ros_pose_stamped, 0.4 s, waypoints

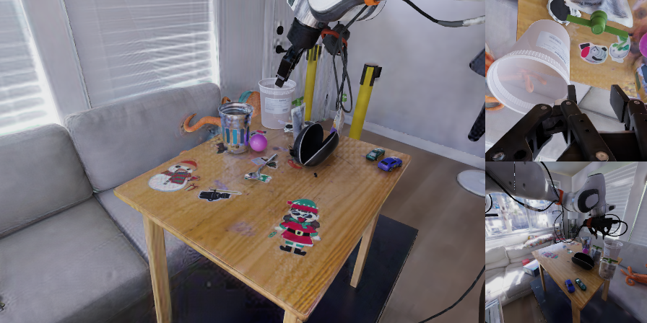R 720 -189 177, 39 -5 -92, -17 98 -13, 40. Camera 328 593 433, 48 -71 -52, -83 -56 1
pose: {position: {x: 0.7201, y: -0.1892, z: 0.1772}, orientation: {x: -0.094, y: 0.975, z: -0.045, w: 0.195}}
gripper: {position: 0.0402}

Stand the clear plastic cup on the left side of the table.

pose: {position: {x: 0.7477, y: -0.2128, z: 0.1807}, orientation: {x: -0.106, y: 0.970, z: -0.047, w: 0.212}}
gripper: {position: 0.0400}
